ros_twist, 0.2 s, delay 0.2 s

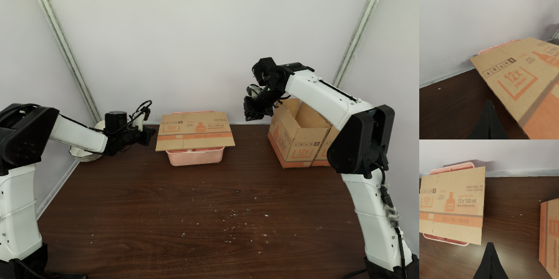R 504 -146 183, 42 30 -86, 18 -95 -24, 0. L 535 244 90, 81 -44 -38, -48 -88 1, 0. Camera -113 -14 582, 77 2 -64, 2 -100 0

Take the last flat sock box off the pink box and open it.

right_twist: {linear: {x: 0.030, y: 0.021, z: -0.082}, angular: {x: -0.11, y: -0.26, z: 0.64}}
right_gripper: {position: 0.000}
left_twist: {linear: {x: 0.003, y: -0.005, z: 0.004}, angular: {x: -0.01, y: -0.02, z: -0.01}}
left_gripper: {position: 0.000}
